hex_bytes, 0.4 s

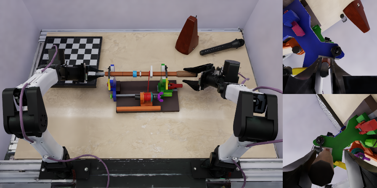R 190 835 543, -69 42 59, -1 81 -59, 50. L -189 824 545, 72 59 37, 2 -55 83, 14. Camera 957, -1 88 48, 100 1 0

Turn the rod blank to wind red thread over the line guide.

7F27F57FDA827F458A6D77F67F87F3A7580758EFFF
